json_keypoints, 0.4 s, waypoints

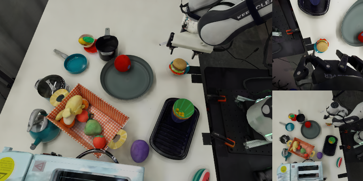R 358 -231 124, 1 1 -100, 98 -20 1, 88. Camera 527 268 731, 3 -46 -89, -100 -6 0
{"arm": {"points": [356.3, -231.7, 244.1, 305.1, -219.9, 123.5, 410.9, -241.6, 124.8]}}

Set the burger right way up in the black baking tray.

{"arm": {"points": [351.3, -233.2, 239.2, 298.5, -223.8, 119.1, 404.7, -243.5, 119.4]}}
